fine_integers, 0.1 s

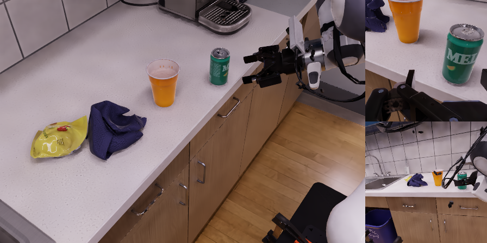R 497 -385 265, 82 45 -36, 49 -87 3, 87. Camera 93 427 949, 43 -56 -71, -79 -61 0
49720,-38505,26490,-23095,-6282,-16041,8700

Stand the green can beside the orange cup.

49762,-40601,26063,-22936,-6466,-15325,8700
